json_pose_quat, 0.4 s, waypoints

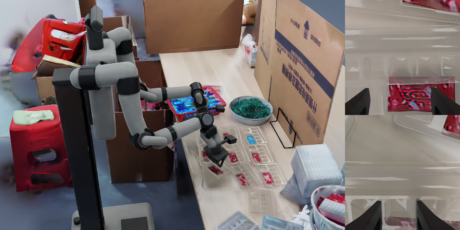R 520 -178 83, 21 10 -97, 45 -89 0, 28. L 547 138 54, 29 -3 -96, -3 -100 2, 51. Base. Camera 101 -1495 1283, 13 82 -56, 99 -16 0
{"right": {"position": [0.520, -0.178, 0.083], "rotation": [0.026, -0.966, -0.229, -0.117], "gripper": 0.028}, "left": {"position": [0.547, 0.138, 0.054], "rotation": [0.013, 0.989, -0.016, 0.145], "gripper": 0.051}, "base": [0.000, 0.000, 0.000]}

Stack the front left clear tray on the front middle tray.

{"right": {"rotation": [0.028, -0.967, -0.228, -0.114], "gripper": 0.026}, "left": {"position": [0.551, 0.138, 0.044], "rotation": [0.009, 0.990, -0.012, 0.143], "gripper": 0.052}}
